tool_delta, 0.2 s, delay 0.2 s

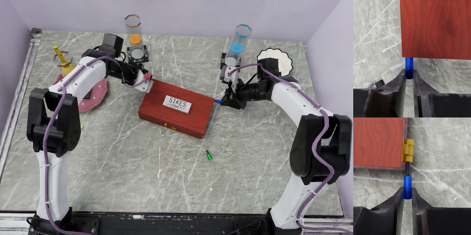R 206 801 415, -74 64 22, 28 -1 96, 10. L -74 803 505, 75 65 12, -32 52 -79, 10. Camera 851, 4 92 40, 100 -5 0

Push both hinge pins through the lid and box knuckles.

R501501503500500498490 L497501500500498499490
